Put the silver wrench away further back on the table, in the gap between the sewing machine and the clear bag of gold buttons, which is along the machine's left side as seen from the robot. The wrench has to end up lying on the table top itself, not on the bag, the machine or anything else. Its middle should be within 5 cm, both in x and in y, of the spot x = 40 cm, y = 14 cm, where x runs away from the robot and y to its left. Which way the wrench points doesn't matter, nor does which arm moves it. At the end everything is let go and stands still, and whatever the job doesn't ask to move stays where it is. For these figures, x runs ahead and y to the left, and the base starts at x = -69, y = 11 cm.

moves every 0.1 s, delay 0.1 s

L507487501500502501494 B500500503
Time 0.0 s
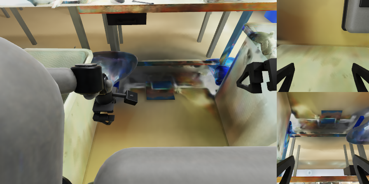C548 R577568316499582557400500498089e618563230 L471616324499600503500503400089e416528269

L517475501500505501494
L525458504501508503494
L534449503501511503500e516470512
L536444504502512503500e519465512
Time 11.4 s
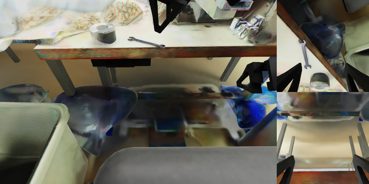C548 R577568316499582557400500498089e618563230 L514535330480597512451501413066e450486273

B519500500
B519500500
B519500500
B519500500
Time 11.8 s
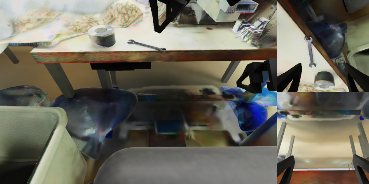C548 R577568316499582557400500498089e618563230 L514535330480597512451501413066e450486273

B519500500
B519500500
B519500500
B519500500
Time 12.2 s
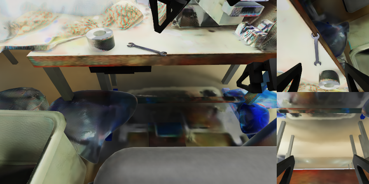C548 R577568316499582557400500498089e618563230 L514535330480597512451501413066e450486273

B519500500
B519500500
B519500500
B519500500
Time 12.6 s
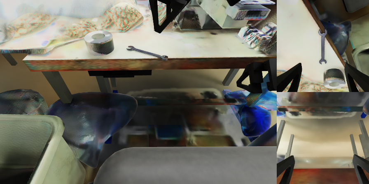C548 R577568316499582557400500498089e618563230 L514535330480597512451501413066e450486273

B514500500
B510500500
B505500500
hold
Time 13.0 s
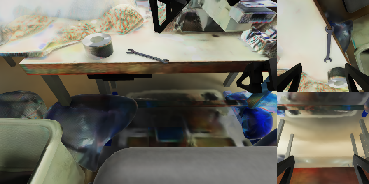C548 R577568316499582557400500498089e618563230 L514535330480597512451501413066e450486273

hold
hold
L494509498501500500479
L488518497501500500479
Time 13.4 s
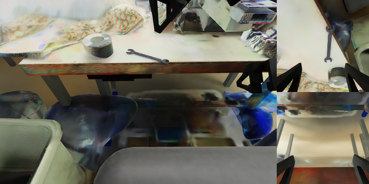C548 R577568316499582557400500498089e618563230 L514536330480597512451501413061e450486273

L487525497500499500471
L489523500500498500483e500496489
L493520499500499500492e504493487
L495512499
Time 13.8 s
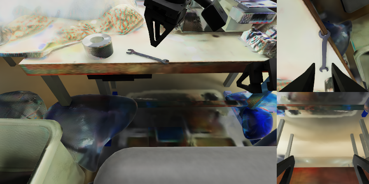C548 R577568316499582557400500498089e618563230 L509549327479597507452496412026e448487272

L498504504504500499500
L498507502
L497508501e504496494
L498507500e505495493
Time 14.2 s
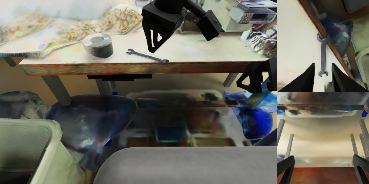C548 R577568316499582557400500498089e618563230 L509550328480597511451500413026e449486270

L499504500
L501501504
L501503503
L500505502
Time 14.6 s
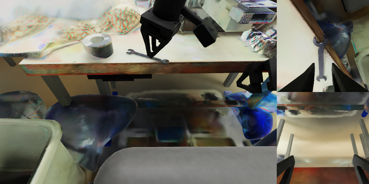C548 R577568316499582557400500498089e618563230 L509552328480597511451500413026e449485269

L499504502e505496496
L499501502e505496495
L500498503
L501496504
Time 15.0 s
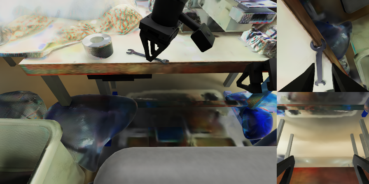C548 R577568316499582557400500498089e618563230 L508555327479597510452498412026e450484268

L500497503
L500497503
L500498503
L500498502
hold
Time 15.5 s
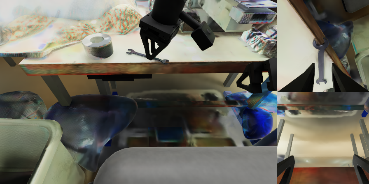C548 R577568316499582557400500498089e618563230 L508554328479597511452500412026e451484268

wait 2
L500502501
L501504501
L501506501
L501505501
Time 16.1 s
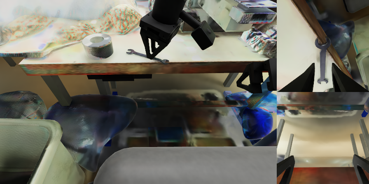C548 R577568316499582557400500498089e618563230 L508554329480597512451501413026e451484268

L500504500
L499504501
L499505500
L499506500e504497498
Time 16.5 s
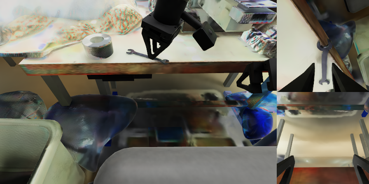C548 R577568316499582557400500498089e618563230 L509554329480597513451501413026e451484268

L498506499e505497498
L498504499
L500504499
L499506499
